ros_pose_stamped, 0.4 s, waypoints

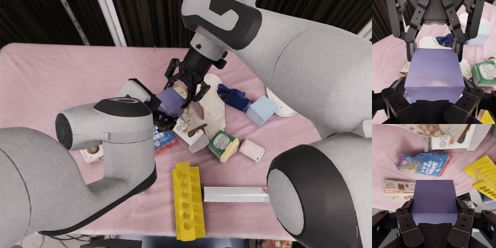R 501 53 195, -54 46 -71, -66 -75 1, 61. L 469 84 188, 52 -46 -72, -65 -76 1, 85. Camera 164 4 845, 36 2 -93, 7 -100 1
right_pose: {position: {x: 0.5010, y: 0.0534, z: 0.1952}, orientation: {x: -0.864, y: 0.326, z: 0.360, w: 0.129}}
right_gripper: {position: 0.0609}
left_pose: {position: {x: 0.4689, y: 0.0842, z: 0.1876}, orientation: {x: 0.871, y: -0.318, z: 0.350, w: 0.136}}
left_gripper: {position: 0.0849}

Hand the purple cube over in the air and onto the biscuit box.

right_gripper: {position: 0.0203}
left_pose: {position: {x: 0.4661, y: 0.0836, z: 0.1923}, orientation: {x: 0.868, y: -0.318, z: 0.354, w: 0.138}}
